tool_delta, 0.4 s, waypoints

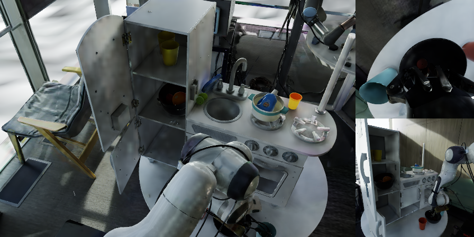R 253 1270 638, 0 100 -2, -74 1 68, 48. Camera 853, 0 69 73, 100 0 0

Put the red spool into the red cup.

R497501514499500500460
